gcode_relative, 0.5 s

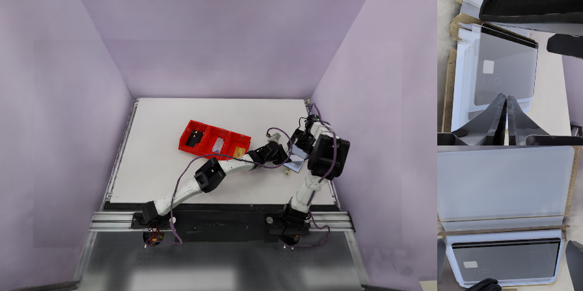R 347 -423 37, 13 -13 -98, -59 -81 3, 88. L 308 -367 30, 35 -85 -39, -23 -48 85, 0. Camera -169 13 969, 52 0 -86, 0 -100 0

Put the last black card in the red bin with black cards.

T1 G91 G1 X0.2 Y0.0 Z-0.1 A-0.1 B0.3 C0.2 S88.0
T2 G91 G1 X0.0 Y0.1 Z0.0
